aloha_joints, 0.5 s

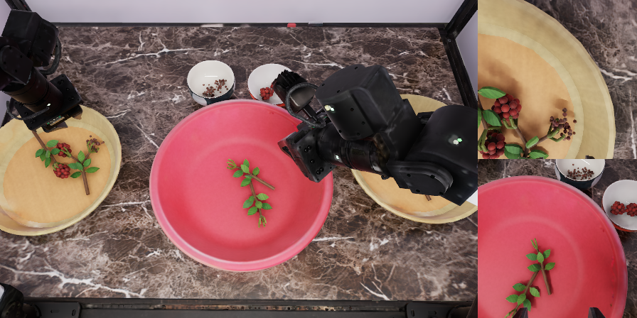R joints 56 87 78 -40 8 7, 269 -80 225, 50 45 -74, 68 -74 1, 42. L joints -10 101 82 -58 -5 -45, 372 352 114, 22 4 -97, 58 -81 9, 28. Camera -2 2 706, 44 1 -90, 1 -100 -1
[-0.167, 1.758, 1.432, -1.013, -0.087, -0.791, 0.30, 0.980, 1.511, 1.362, -0.693, 0.143, 0.124, 0.44]

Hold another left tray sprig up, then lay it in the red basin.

[0.015, 1.727, 1.374, -1.115, -0.090, -0.718, 0.29, 1.001, 1.481, 1.309, -0.600, 0.226, 0.194, 0.47]
